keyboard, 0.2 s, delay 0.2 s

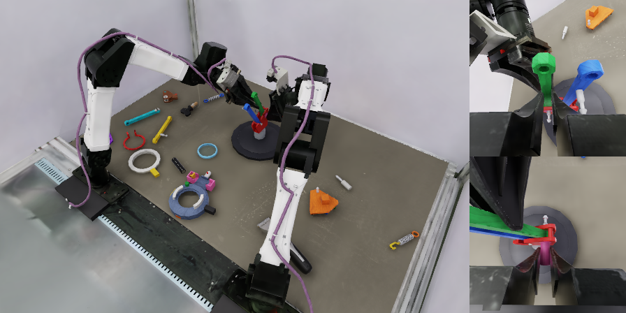R 113 652 800, -68 52 52, 60 -2 80, 13. L 65 597 788, 85 19 -49, -52 50 -69, 11. Camera 776, 0 73 68, 100 1 0

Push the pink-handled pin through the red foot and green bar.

R> a1 r1 z17 L> w1 x11
